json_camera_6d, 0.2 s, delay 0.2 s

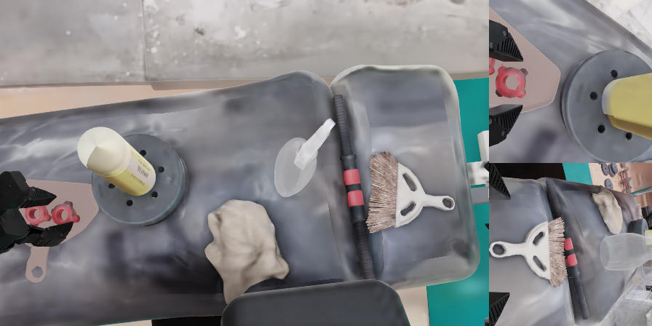R 436 64 1031, -78 10 62, 12 -94 31, 108. L -355 96 1046, 34 -4 94, 57 80 -18, 57. Camera 1085, 0 -20 -98
{"right": {"position": [0.436, 0.064, 1.031], "rotation": [-0.613, -0.315, -0.725, 0.118, -0.943, 0.311], "gripper": 0.108}, "left": {"position": [-0.355, 0.096, 1.046], "rotation": [0.743, -0.600, -0.297, 0.575, 0.799, -0.175], "gripper": 0.057}}

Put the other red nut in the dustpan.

{"right": {"position": [0.436, 0.064, 1.031], "rotation": [-0.613, -0.315, -0.725, 0.118, -0.943, 0.310], "gripper": 0.107}, "left": {"position": [-0.372, 0.081, 0.986], "rotation": [0.747, -0.593, -0.300, 0.572, 0.804, -0.164], "gripper": 0.108}}
